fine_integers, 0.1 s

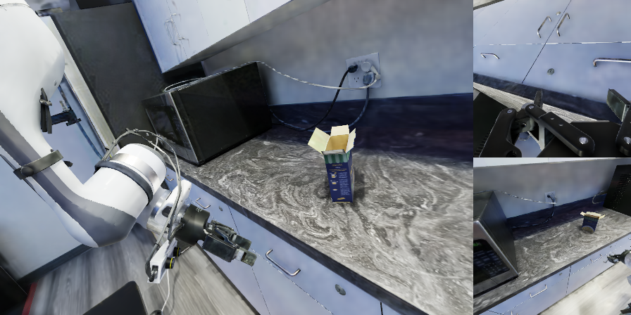R 428 -36 -2, 50 -57 -66, 39 82 -41, 88. Camera 270 -377 356, 46 81 -36, 77 -57 -30
42762,-3592,-165,3291,23811,-7132,8780

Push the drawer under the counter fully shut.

done
